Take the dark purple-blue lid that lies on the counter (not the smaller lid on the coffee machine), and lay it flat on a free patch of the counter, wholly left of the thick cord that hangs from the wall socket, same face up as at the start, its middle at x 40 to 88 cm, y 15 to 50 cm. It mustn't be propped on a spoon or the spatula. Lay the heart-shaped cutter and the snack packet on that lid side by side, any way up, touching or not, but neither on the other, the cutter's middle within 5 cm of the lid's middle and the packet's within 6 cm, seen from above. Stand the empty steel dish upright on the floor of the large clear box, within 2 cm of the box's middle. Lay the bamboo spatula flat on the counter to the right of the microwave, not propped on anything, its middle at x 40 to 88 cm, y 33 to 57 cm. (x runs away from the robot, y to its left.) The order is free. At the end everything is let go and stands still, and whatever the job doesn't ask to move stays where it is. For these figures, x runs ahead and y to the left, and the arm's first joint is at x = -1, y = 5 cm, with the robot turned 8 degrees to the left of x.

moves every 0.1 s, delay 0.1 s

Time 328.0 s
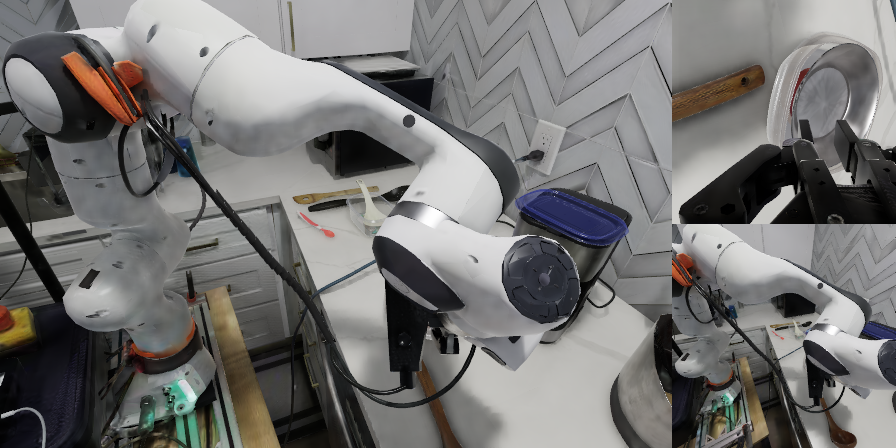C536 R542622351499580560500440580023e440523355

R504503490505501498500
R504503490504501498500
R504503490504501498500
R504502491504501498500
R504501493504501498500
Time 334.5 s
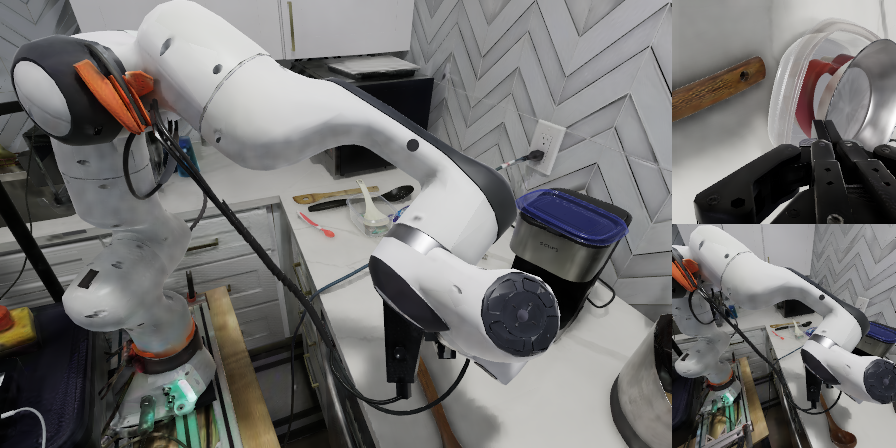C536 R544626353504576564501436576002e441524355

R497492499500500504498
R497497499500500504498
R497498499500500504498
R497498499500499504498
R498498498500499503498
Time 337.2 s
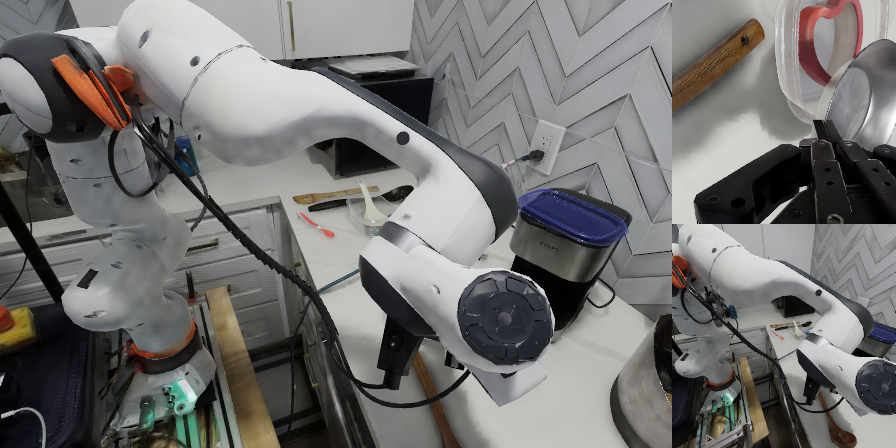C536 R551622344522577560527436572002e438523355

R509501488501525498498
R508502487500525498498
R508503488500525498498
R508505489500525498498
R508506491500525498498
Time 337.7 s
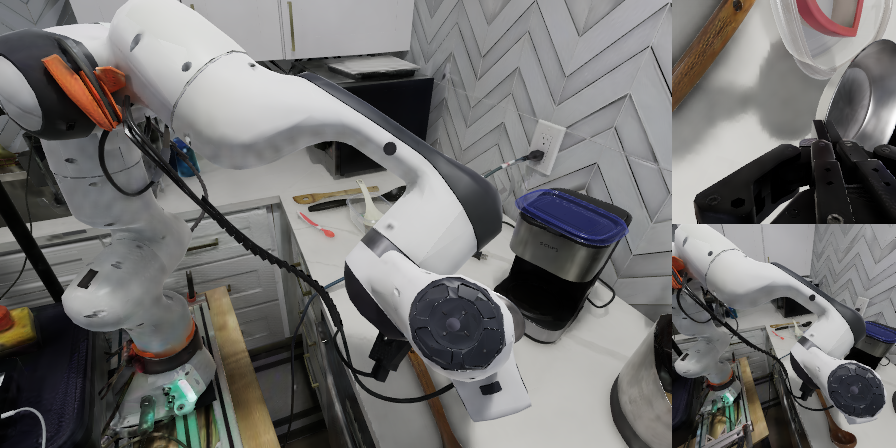C536 R557623337540576551547435560002e436522355

R508509491500525498498
R508511490500525498498
R508515489500525499498
R508518488500525499498
R511524487500524500498
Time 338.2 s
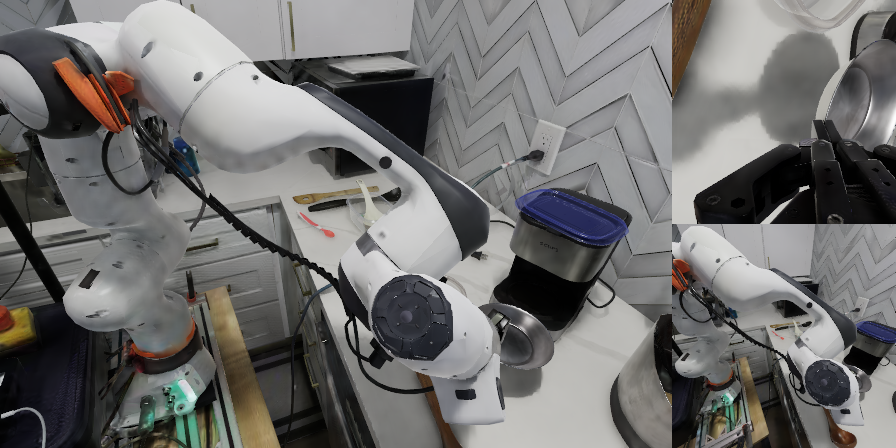C536 R562626333553575540560434545002e436522356

R512529486500524500498
R509526489499518501498
R508526491498515501498
R508523493498513501498
R509520493498512500498
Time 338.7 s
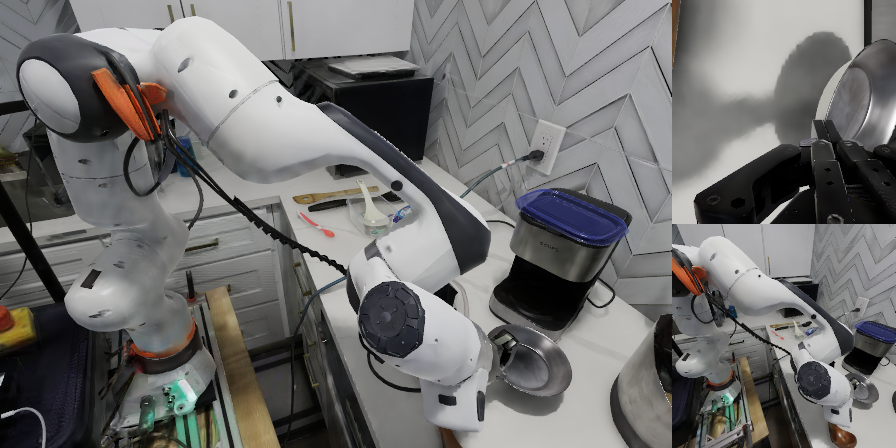C536 R567634329560574529568433531002e441524357

R508517493498510500498
R505516494498507500498
R502515494497505500498
R501514494497504500498
R500514495496503500498
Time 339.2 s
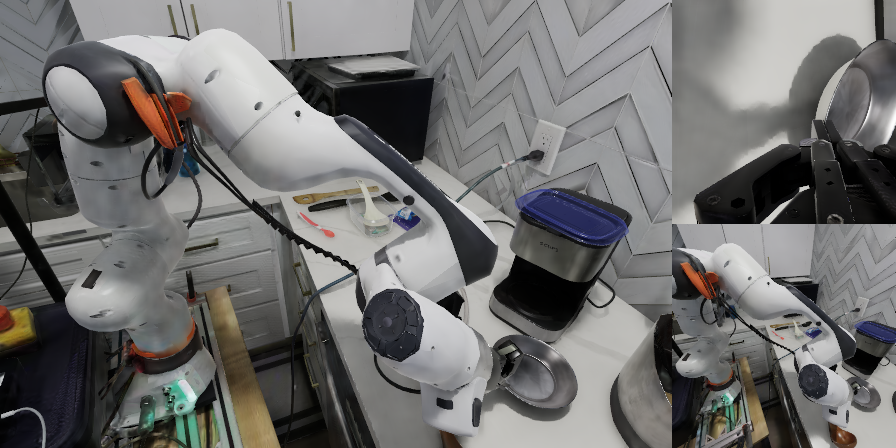C536 R569639329562574526570433524002e446526357

R499514495496503500498
R499513496496503500498
R498511496496503500498
R498508496496503500498
R498505496496502499498
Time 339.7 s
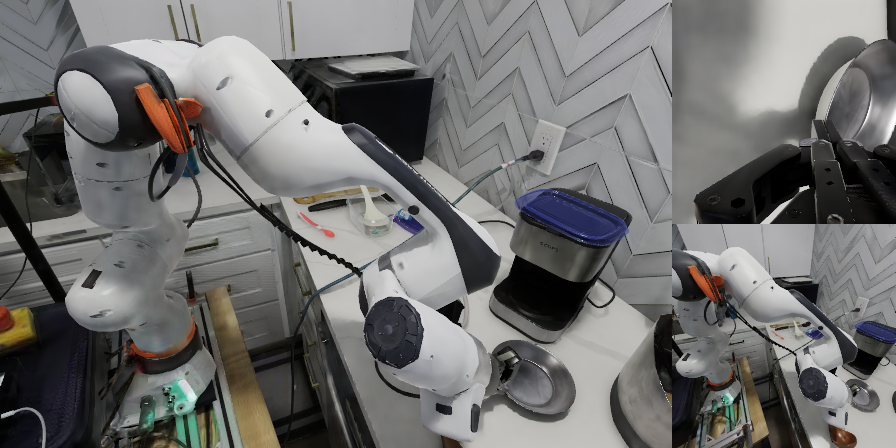C536 R569642329562575526571433524002e448527357

R498504496496502499498
R498504495496502499498
R497504495496503500498
R497504497497502500498
R497503499
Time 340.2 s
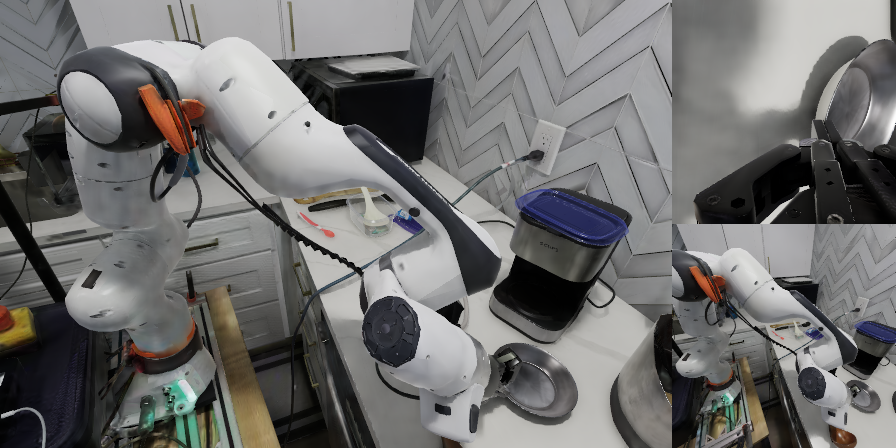C536 R570642328563574523570433524002e448527357

R497502500
R496501500
R496501500
R496501501
R497501501
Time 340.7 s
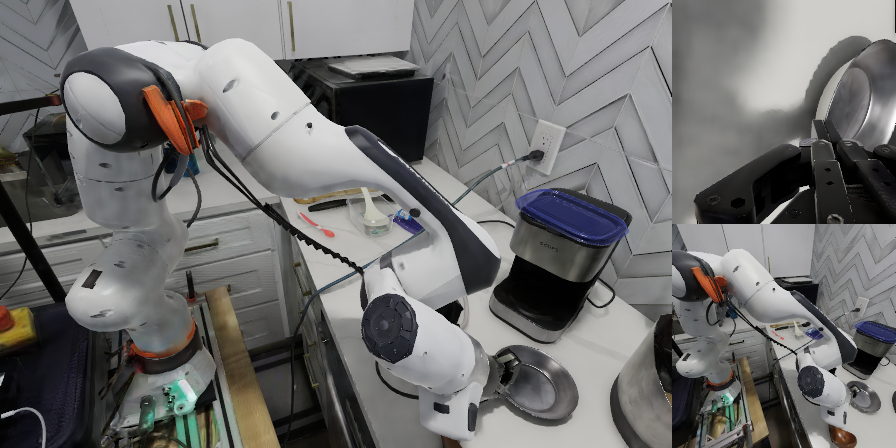C536 R570643327563575522570433525002e449527357

R497501501
R497501501
R497501501
R497501501
R497501501
R497501501
R498501501
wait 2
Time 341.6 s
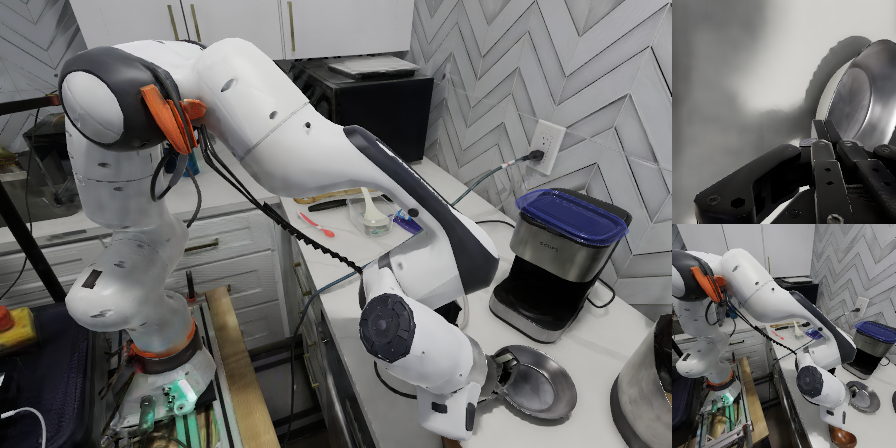C536 R569643327563575522571433525002e448527357

hold
R499500500500500501516
R499500500500500500516
R499500500500500500515
R502497499500500500505
R505494499
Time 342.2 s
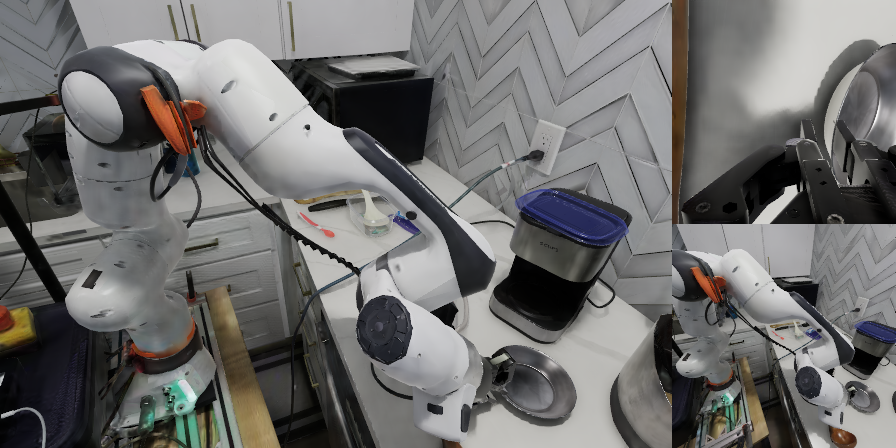C536 R568644328562575522571434524019e448527357

R505494499
R505495499
R504496499
R503497499
R502499499
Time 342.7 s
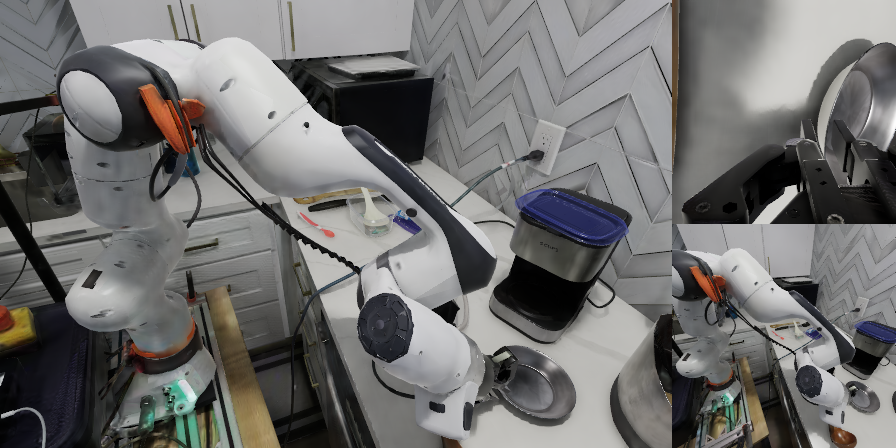C536 R569643328562575522571434525019e448527358

hold
hold
hold
hold
R494493497
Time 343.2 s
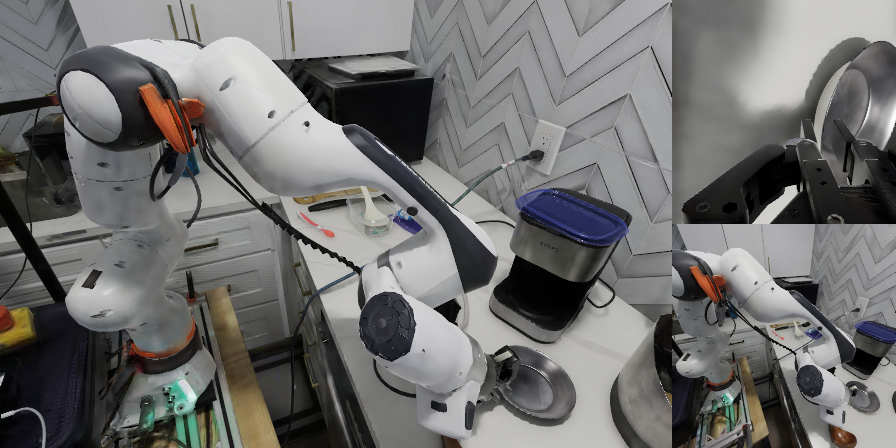C536 R569643328562575522571434525019e448526358

R487485495
R484482497500497501500
R482482502500494502500
R481485509500490504500
R482489514500487505500
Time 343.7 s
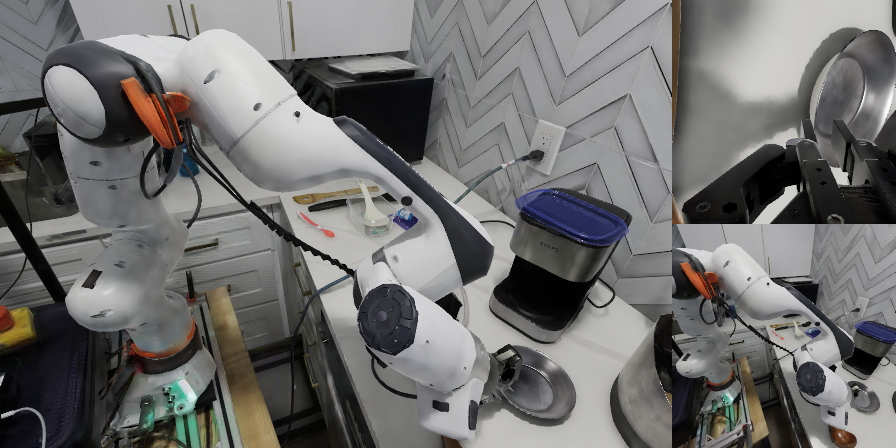C536 R567638325561577521571436528019e445525357

R482491517500484506500
R482492519500481508500
R482491520499479508500
R484490520498478508500
R487489519498477507500
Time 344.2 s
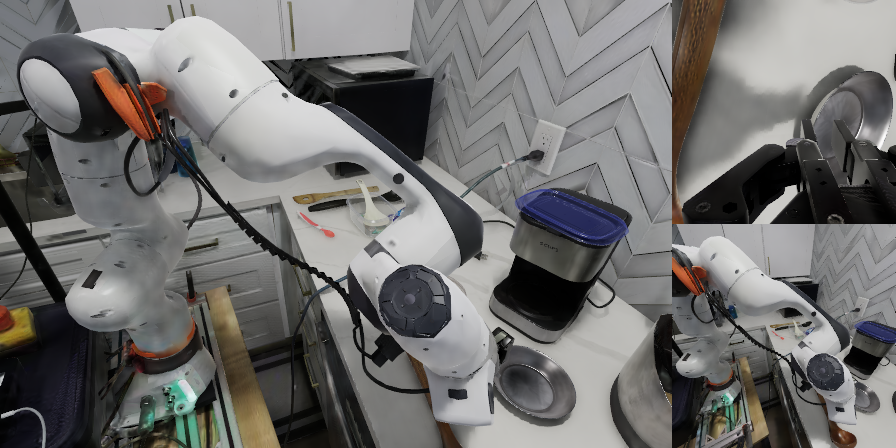C536 R563635330548583529569444546019e441523357

R488489519498476507500
R488490518497476507500
R488490518497476507500
R488491518496475506500
R489491519496474506500
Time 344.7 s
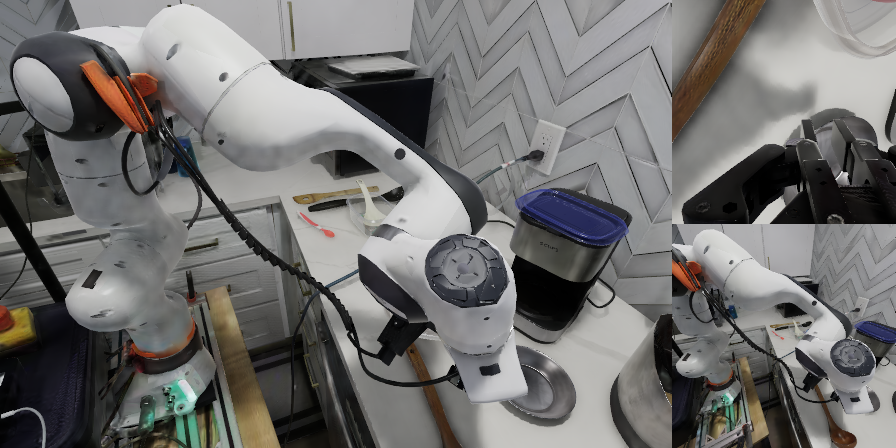C536 R559631336530589534556454569019e440523357

R489491520495473505500
R489492520495472505500
R490492520495472505505
R490493520495472504505
R490494519494471504500
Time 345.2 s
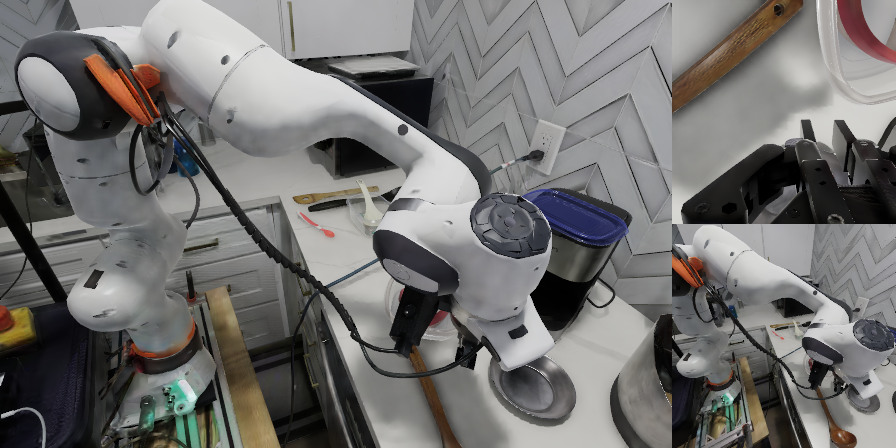C536 R556628342516593533537463585022e440523358

R490495519494471504500
R490495520494471503500
R491495520494471503500
R491496519494471503500
R491496519494471502500
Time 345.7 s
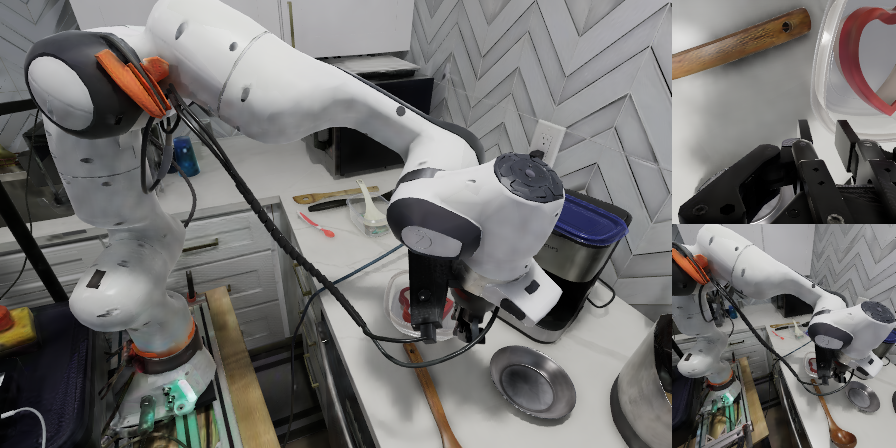C536 R554626348504597525508474596024e440523359

R491497517494473502500
R491498516495475502500
R491499514496477502500
R491499513497479502500
R492500513496479501500
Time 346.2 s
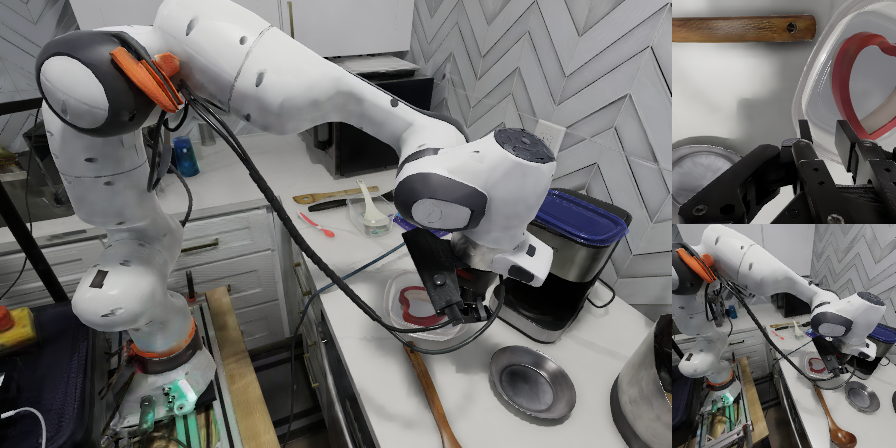C536 R553626354499599516481484597024e440523361

R492501514496479501500
R494503516495476500500
R495505517495475499500
R496505514496480499500
R497506512497482498500
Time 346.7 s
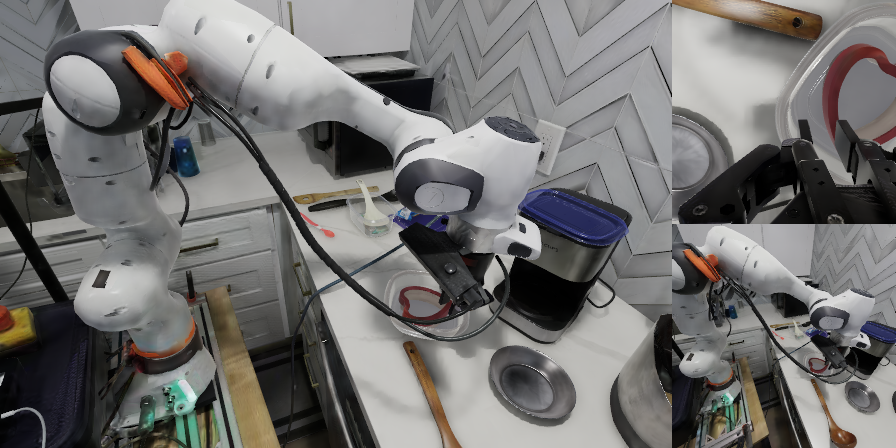C536 R553626359496600507458492590024e440523363

R496508509497484498500
R496509508497484498500
R495508508498485499500
R495508508498486499500
R496508508498486498500
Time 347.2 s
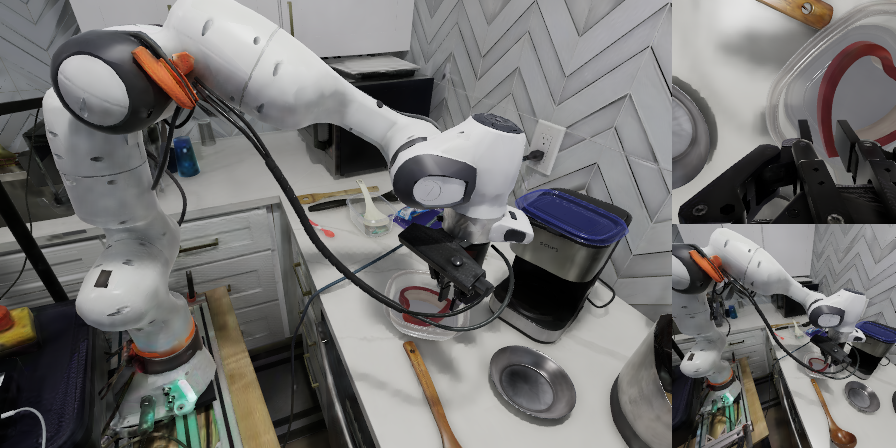C536 R554628362498600502443498582024e440523364

R496508507499488498500
R494506505500491499500
R493504503500493500500
R493503501501495500500
R493502501501495500500
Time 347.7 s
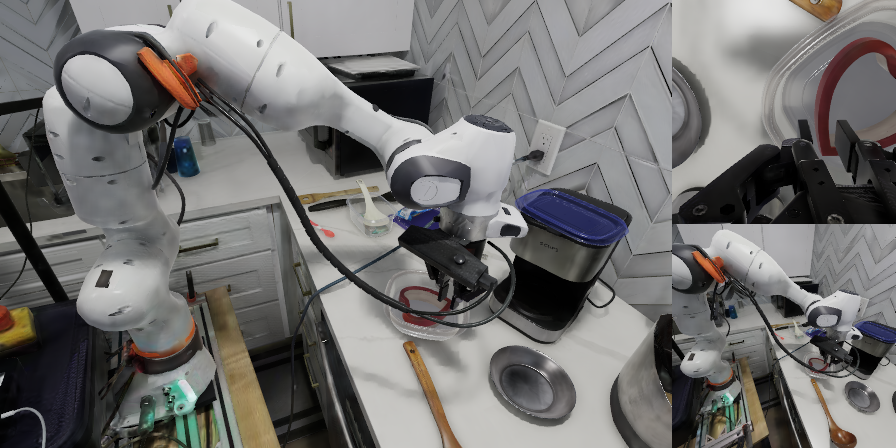C536 R554629364500600499437501577024e440523365

R493502501501496501500
R493502501501497501500
R495501501
R497500501
hold
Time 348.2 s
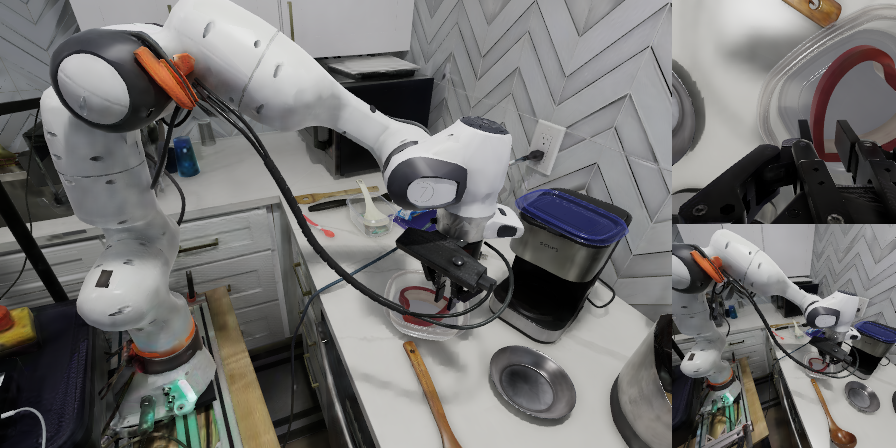C536 R553630364500600499434500575024e440523365

hold
hold
hold
hold
hold
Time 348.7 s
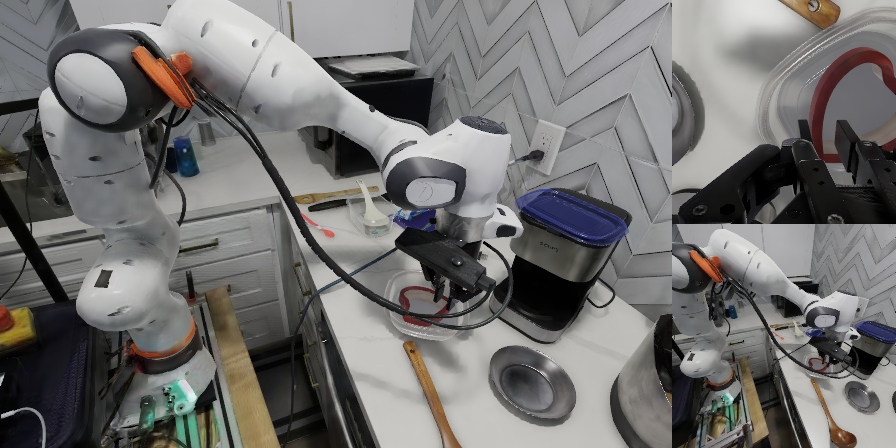C536 R552630364500600499434500575024e439523364

hold
hold
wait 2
R501509501500500500505
R501515502500500500505
R502520503
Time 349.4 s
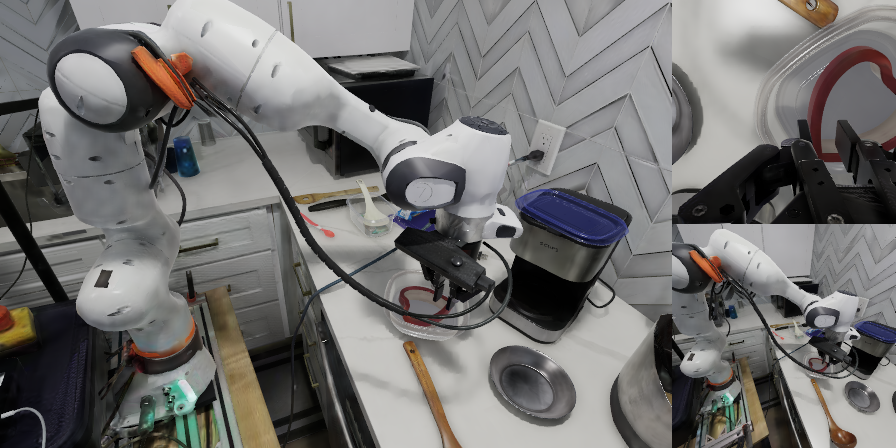C536 R552630365500600500434500575027e439523364

R503518502
R504517501
R504515501
R505514501
R504514501
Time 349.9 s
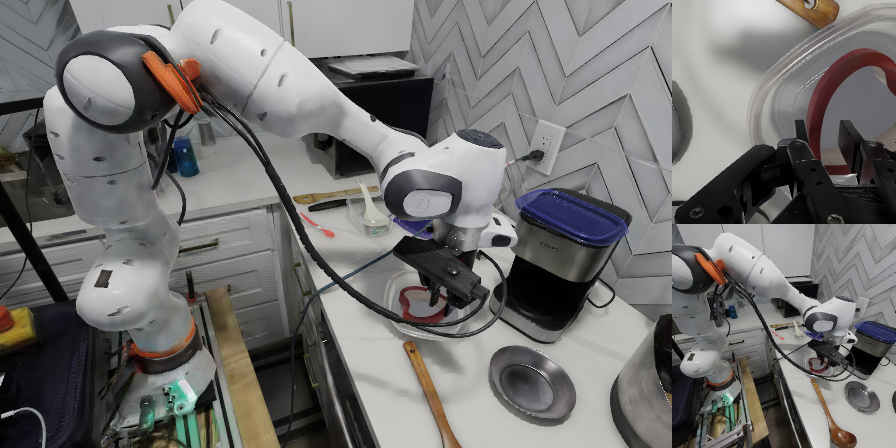C536 R552635365499600500434499575029e441523365

R504515501
R504515500
R504512500
R504509500
R504506500
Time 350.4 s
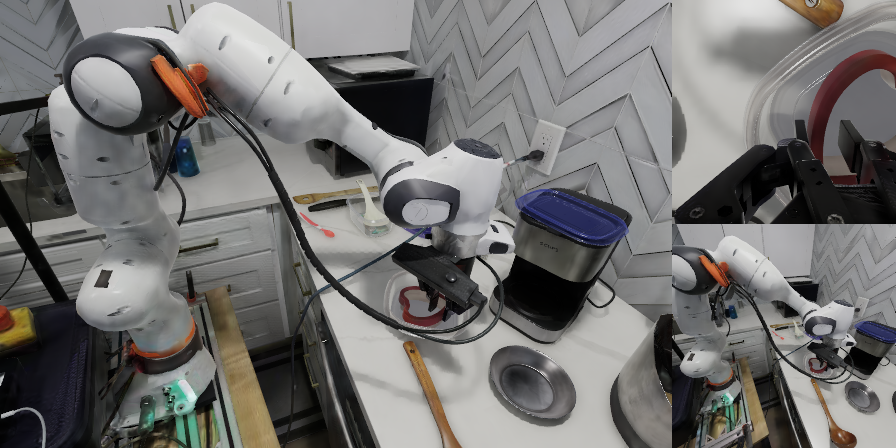C536 R552639365499600500434499575029e442524365

R504505500
R503504500
R502503501
R502501501
hold
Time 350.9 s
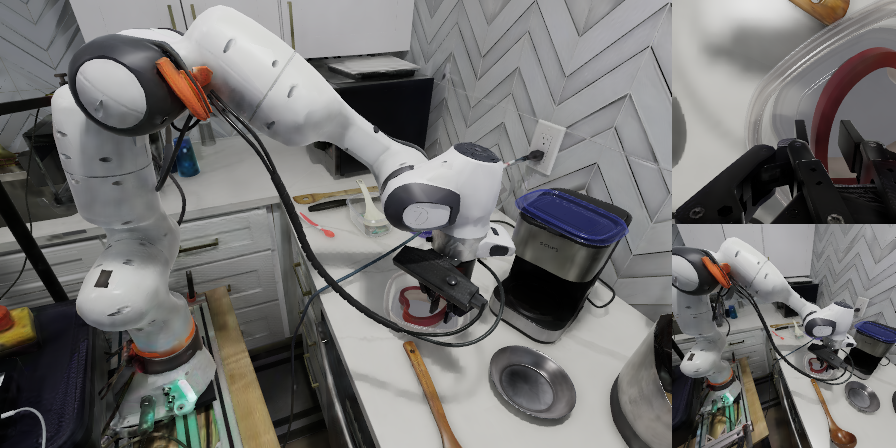C536 R552640365500600500434500575029e443524365

hold
hold
R501499501500501500472
R501499501500501500472
R501499500500501500475
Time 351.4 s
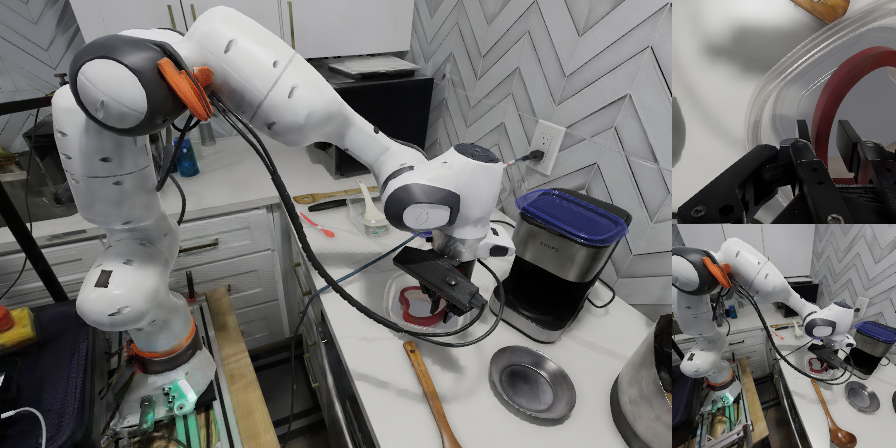C536 R553640366500600500434500575016e443524365

R501499500500501500485
R501499499500501500489
R501498499500501500489
R501488499500501500489
R500477499
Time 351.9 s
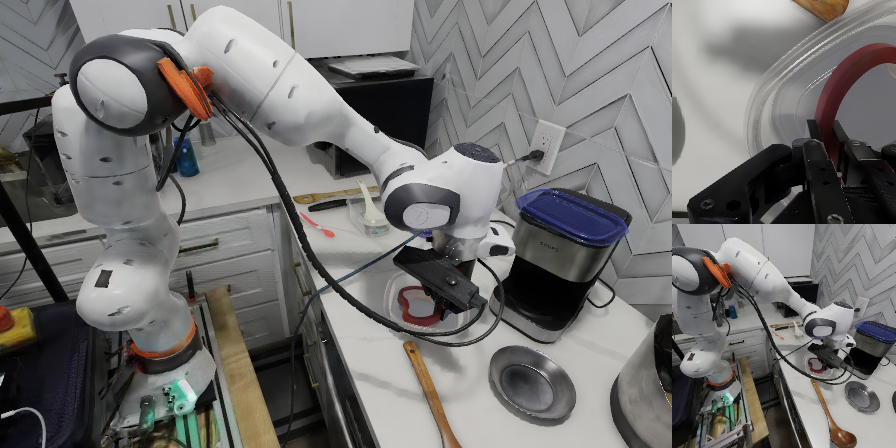C536 R553640366500600500434500575011e443524365

R498466501
R494458503
R490458509500504502490
R487462514500506502490
R487474512499505502490
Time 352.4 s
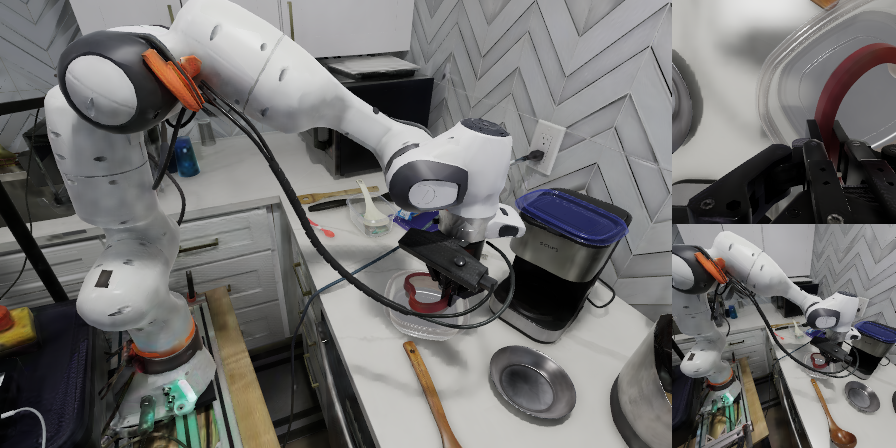C536 R555629367502600501435501576011e441523365

R488485507499503502490
R489493501499502503490
R489497498499502503490
R490497497499501503490
R490497497499501502490
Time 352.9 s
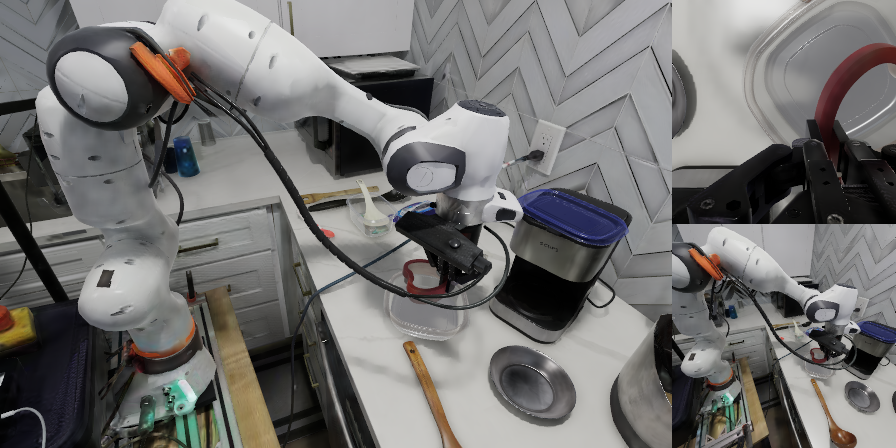C536 R554625370502600502437500578011e438522365

R492496497
R494496497
R495497497
R497499497
R498501498
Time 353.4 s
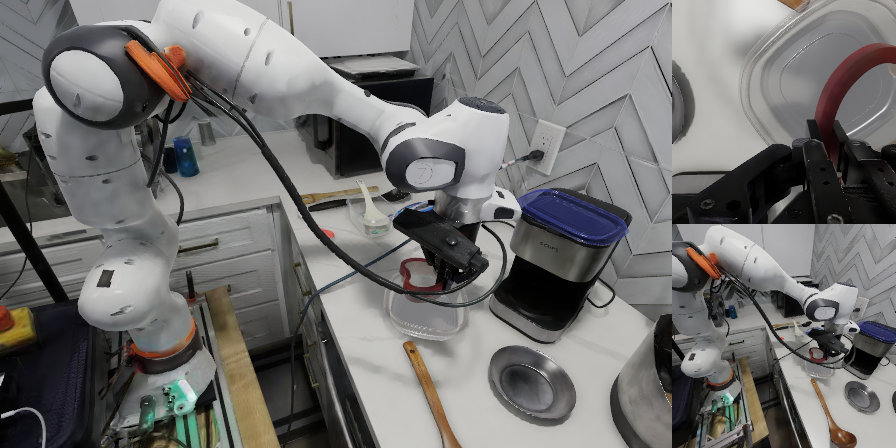C536 R552624370500600501438499578011e437522365

R498502499
R499502500
hold
hold
hold
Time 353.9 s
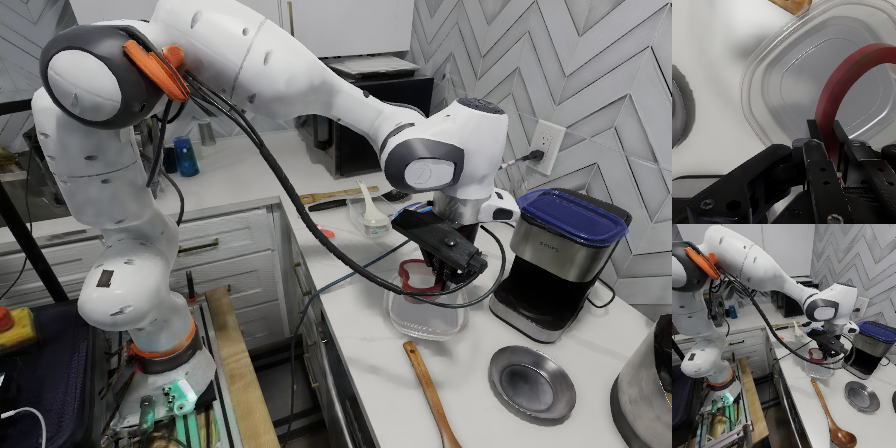C536 R552624369500600501438500578011e436522365

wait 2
R499493509500503500490
R497486518500507500490
R495480530500511499490
R493477538500513500490
R491478543500515500490
R491480545500517501490
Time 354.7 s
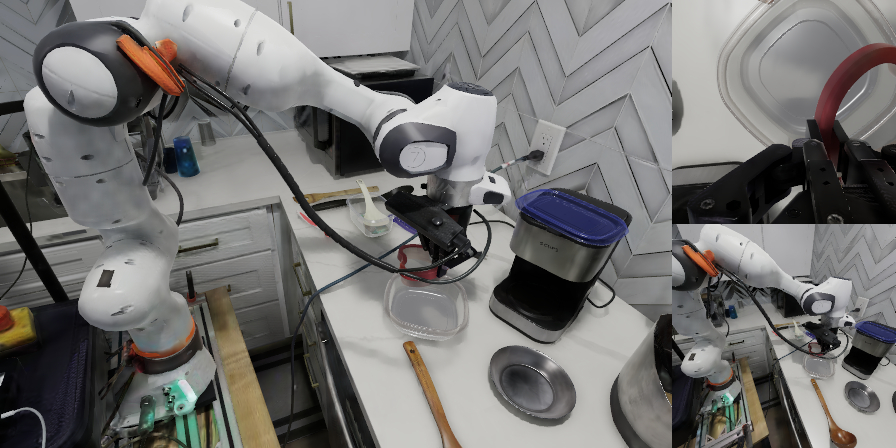C536 R551619378502600501447500585011e434521366

R492483545501518501490
R494486545501519501490
R495488545500519501490
R496489546500520501490
R497490546500520501490
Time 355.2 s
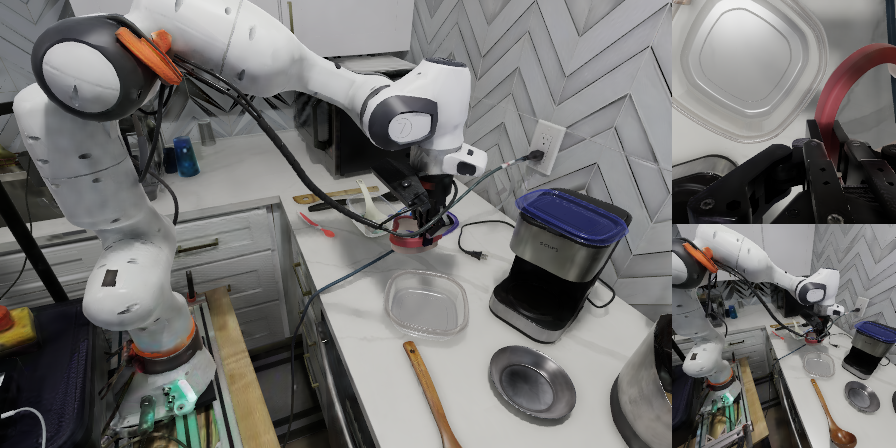C536 R547614395504600501469500595011e430520368

R497491547500521502490
R498493547500521502490
R500495547500522502490
R504498548500523502490
R506501549500523502490
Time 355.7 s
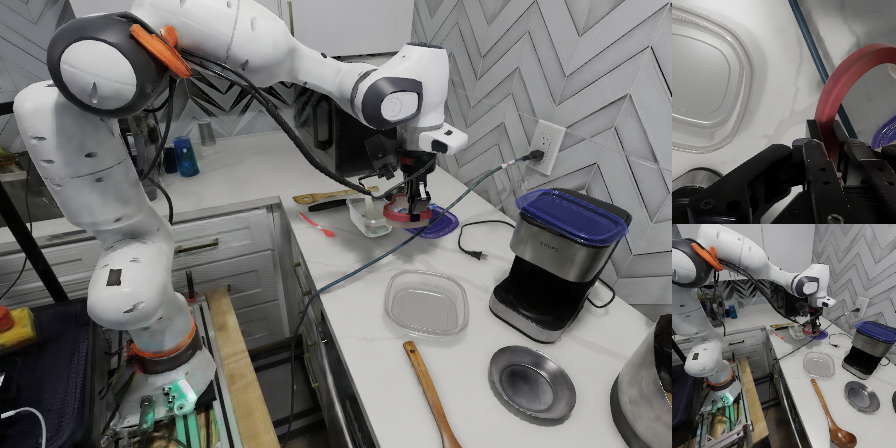C536 R544610414506600501499499600011e431521370

R510505549500524502490
R512508549500525502490
R516512547499526502490
R519515545499527502490
R523519541499527503490
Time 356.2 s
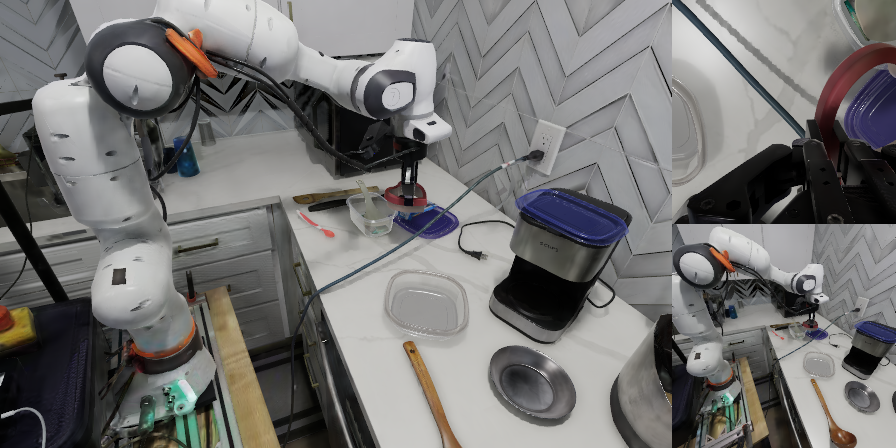C536 R545611429507600500527498596011e435523374

R526522538499527503490
R529524534499527503490
R530526531499528502490
R532528528499528502490
R533530525499527502490
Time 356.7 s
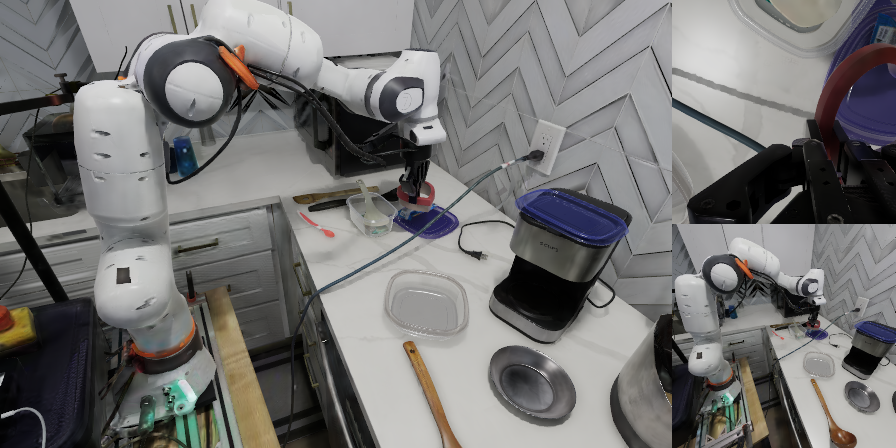C536 R551618441507600498559497581011e446528381

R534532521499527502490
R534533518498525502490
R527526513498518502490
R521526511498513502490
R516524509498509502490
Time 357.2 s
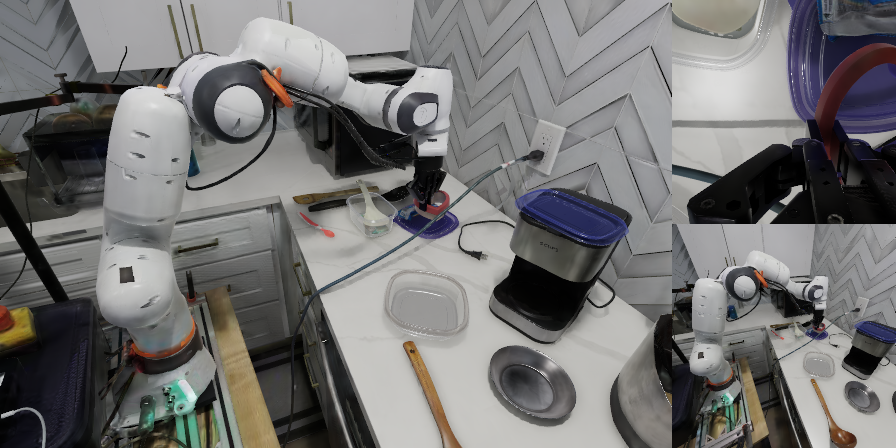C536 R560627447507600497581496559011e456535387

R512523508498508502490
R510518507498505502490
R508517506498503502490
R506516506
R505517505
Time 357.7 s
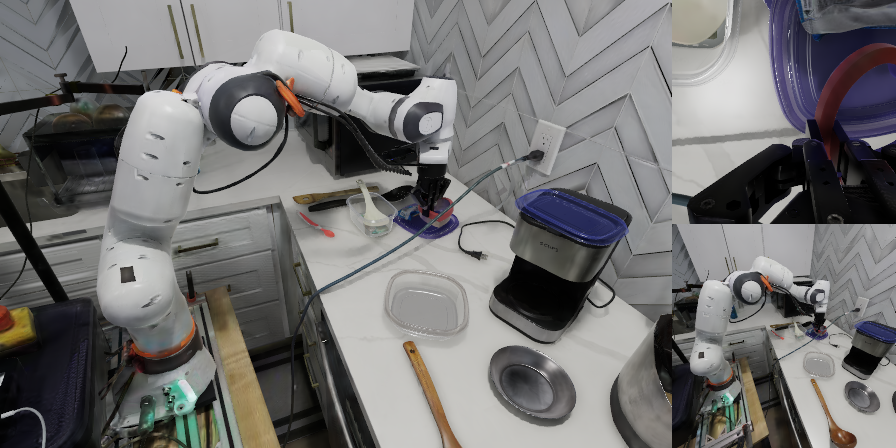C536 R563633448505600496585498552011e460539389

R505517505
R505517505
R506518505
R506516505
R507514506
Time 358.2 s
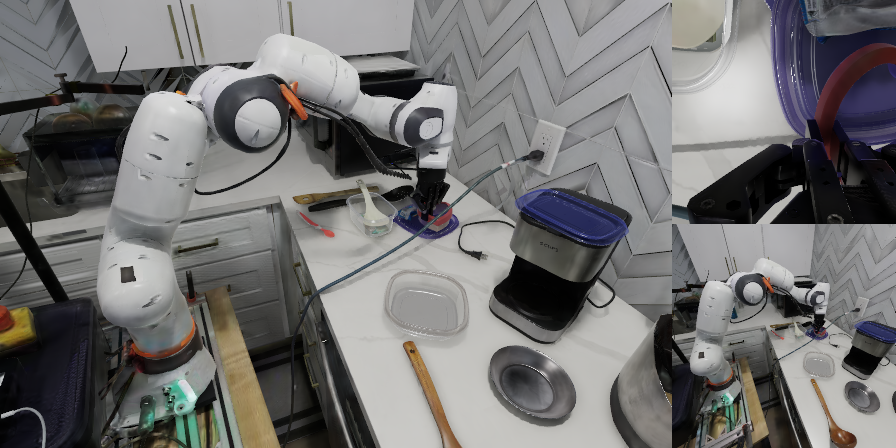C536 R562636447504600495586499552011e461540389

R507511506
R507510506
R507509506
R507509506
R506508506
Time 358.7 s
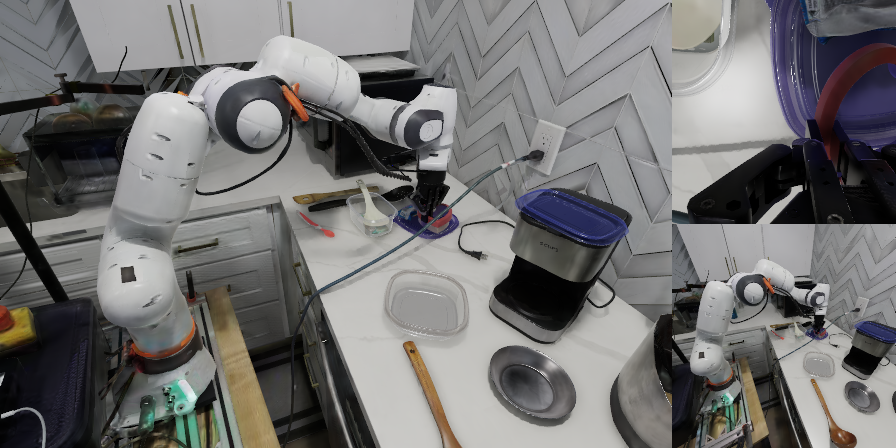C536 R563637448504600495586499552011e461541390

R505506505
R503503503
R502500501
hold
R499499499
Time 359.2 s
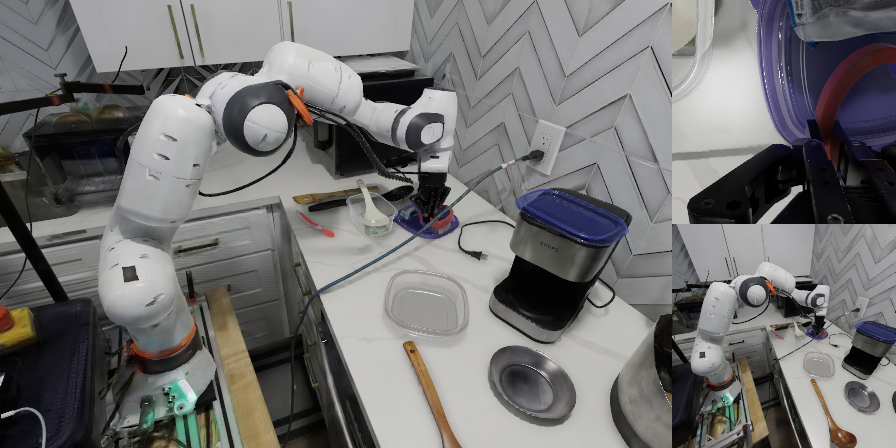C536 R564639449505600494585499552011e463543392

R498499499
R497499500
R497499500
R497499500
R497499500
R497499500
R497499499
R498499499
R498499499
R498499499
R498499499
R498499498
R498499498
R498499498
R498499498500499500515
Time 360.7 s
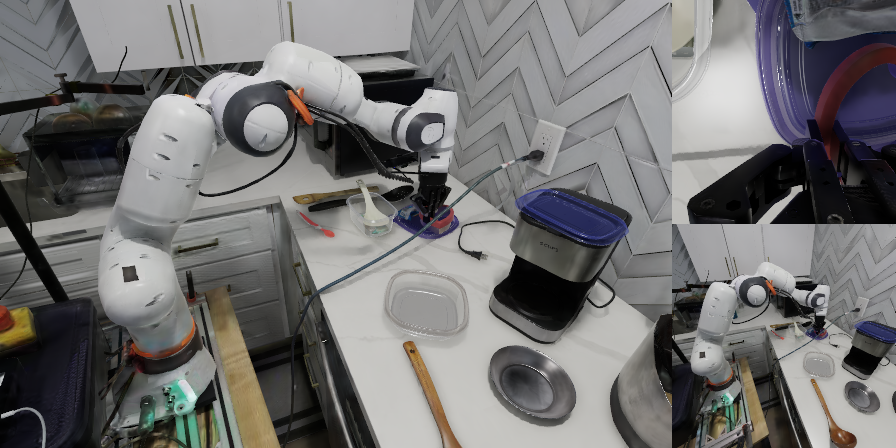C536 R565639449504600494586499552011e463543392

R498499498500499500515
R498499498500499500515
R498500499500499500506
R498501499
R498502499
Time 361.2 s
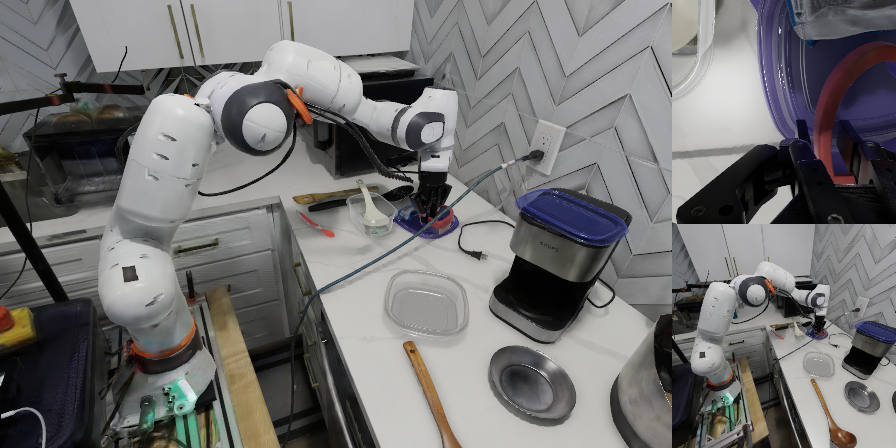C536 R564638449505600495586499552026e462542392

R499501500
hold
hold
R502500501
R502500501
R502501501
R502501501
R502501501
R502501501
R502501501
R502501501
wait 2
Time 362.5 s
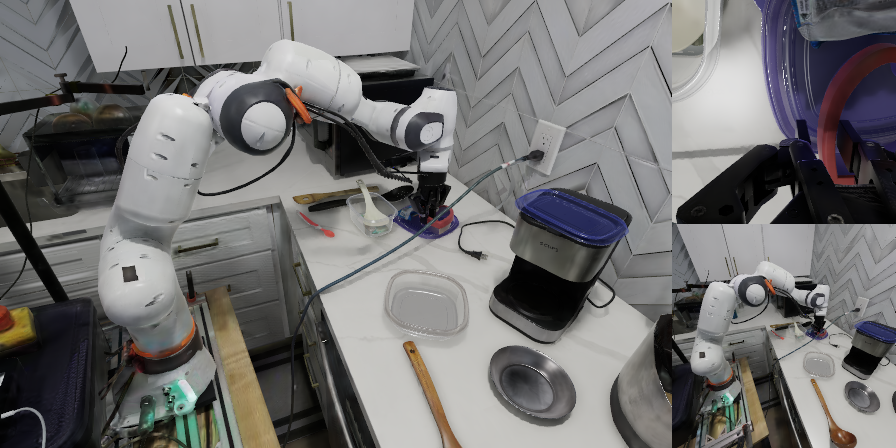C536 R564638449504600495585499552026e462542391

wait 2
R500492500
R500482501
R495473496501500499500
R490465491501499498500
R481462482503497497500
R472462474504496496500
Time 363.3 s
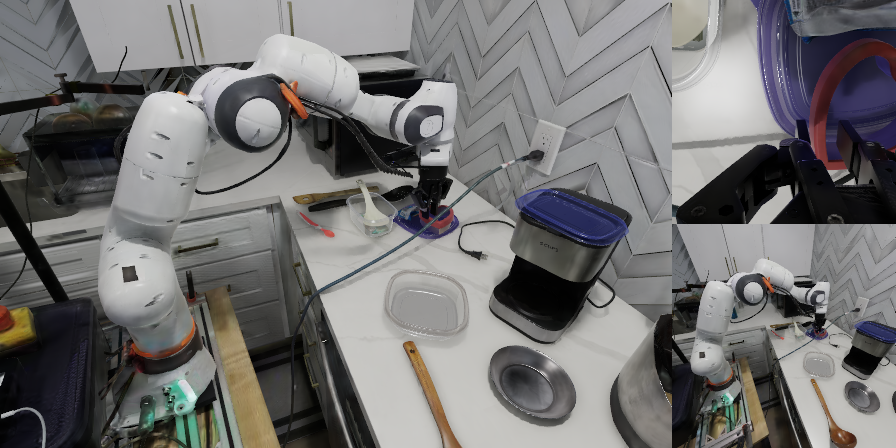C536 R564631448508600496585495553026e458538389

R468465467505496495500
R465468463506497494500
R466473458506497494500
R468477455506498494500
R473482452506499494500
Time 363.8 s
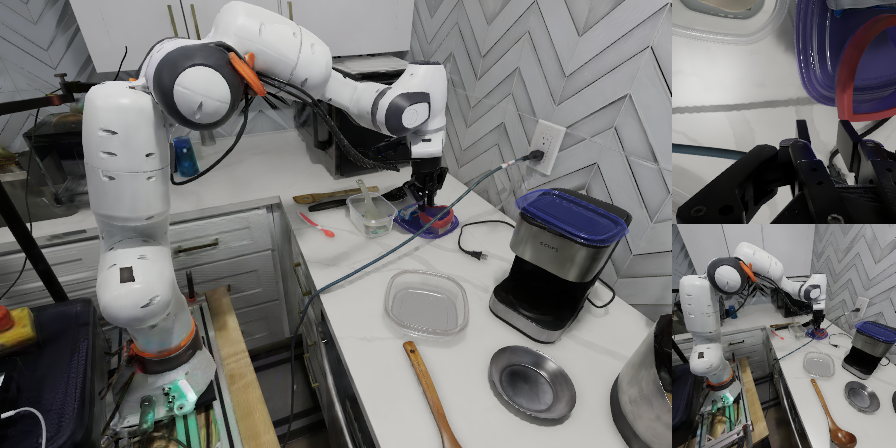C536 R557620436515599503581485556026e445527379

R477485450506499494500
R481488449506500494500
R484490449506501494500
R487492449506501495500
R490494450506502495500
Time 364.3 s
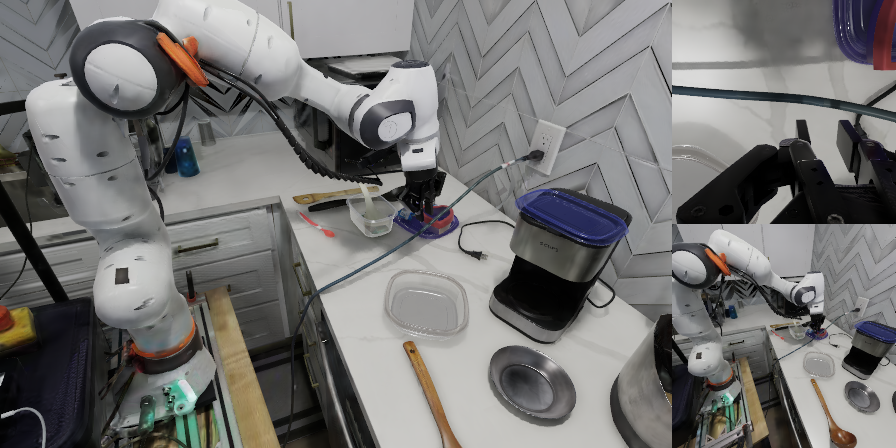C536 R553616418523597509580476555026e431521370

R493496450505502494500
R496498451505502494500
R497499452505502494495
R498500453506503495495
R499500453506503495500
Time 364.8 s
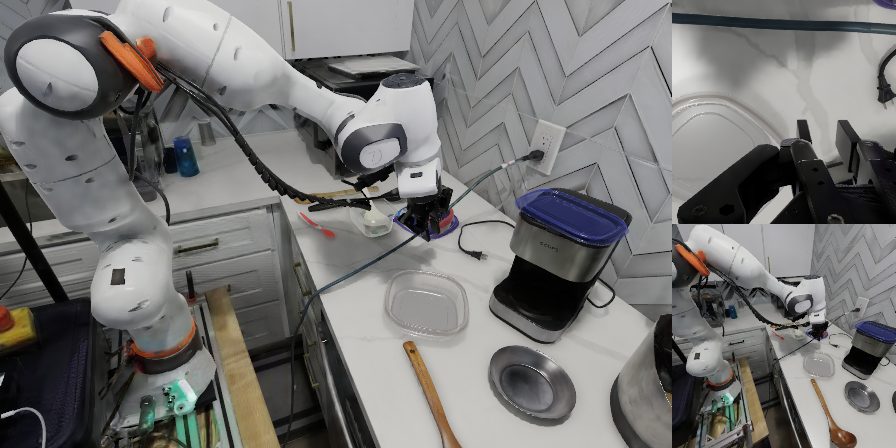C536 R553616400530595513579468552023e424519365

R501500454505503495500
R502501454505503494500
R503502455505503494500
R503503455505503494500
R503503455505503494500
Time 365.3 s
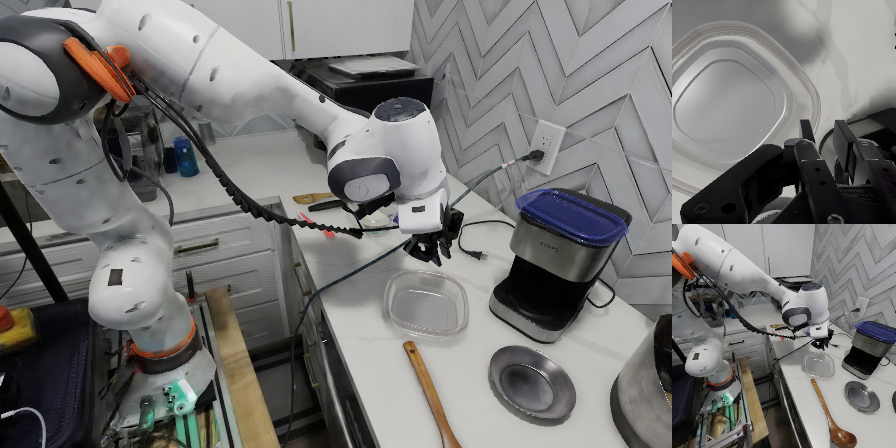C536 R555618382537591517579460546021e421519362

R504504455504503494500
R505504455504503494500
R504502470503502496500
R505503471503502496500
R507505469503502496500
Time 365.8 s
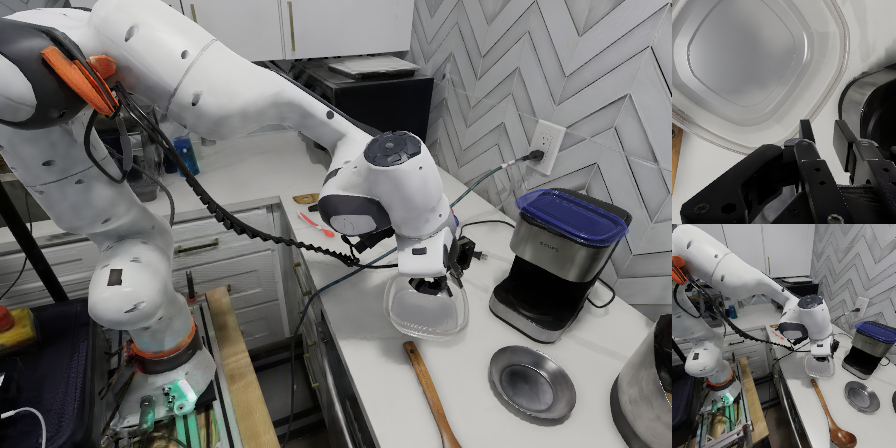C536 R556621364544588520578452540021e421519359

R509508462504503495500
R511512457504504494500
R513515456503504494500
R514517457502504494500
R515517458502504495500
